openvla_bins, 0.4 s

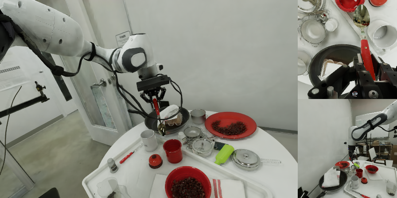R 37 34 736, 23 85 47, -97 24 4, 17. Camera 578, -24 -89 -38

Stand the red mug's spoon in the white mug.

98 118 146 147 128 129 0
